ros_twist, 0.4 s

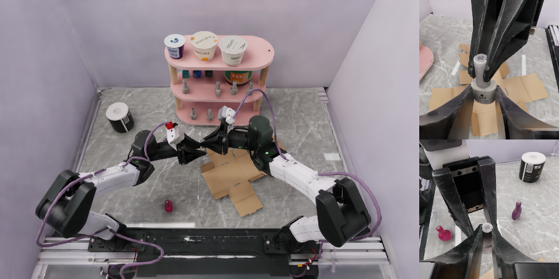R 267 4 256, 17 98 -4, 98 -17 -5, 13. L 264 10 214, 21 -98 2, -98 -21 3, 27. Camera -187 -25 966, 54 1 -84, 1 -100 0

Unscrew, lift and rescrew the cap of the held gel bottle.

right_twist: {linear: {x: 0.005, y: -0.002, z: 0.009}, angular: {x: 0.02, y: 0.03, z: 0.50}}
right_gripper: {position: 0.000}
left_twist: {linear: {x: 0.008, y: 0.002, z: 0.001}, angular: {x: -0.03, y: 0.02, z: -0.48}}
left_gripper: {position: 0.000}
